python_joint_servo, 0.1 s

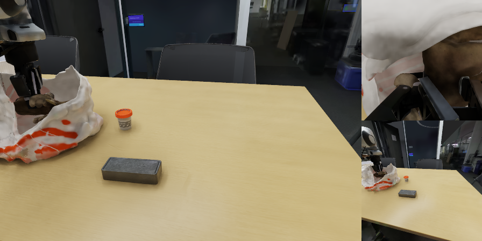R joints 12 17 32 -116 -13 129 94, 429 399 100, -3 -1 -100, 68 74 -3, 43. Camera 172 -317 352, 71 54 -45, 60 -80 -2
arm.servo_j([0.207, 0.300, 0.565, -2.024, -0.218, 2.244, 1.635])
arm.gripper.move(0.043)

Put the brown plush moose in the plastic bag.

arm.servo_j([0.230, 0.357, 0.538, -2.057, -0.273, 2.345, 1.678])
arm.gripper.move(0.004)
